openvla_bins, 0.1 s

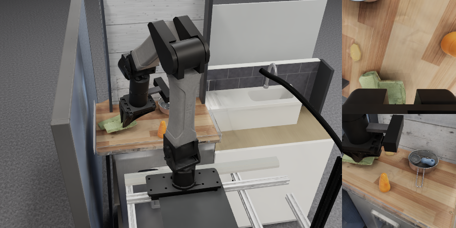R -152 30 1157, -12 66 74, 45 70 -55, 8. Camera 755, 1 -80 -60

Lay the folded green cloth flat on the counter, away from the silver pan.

128 129 128 127 128 128 0
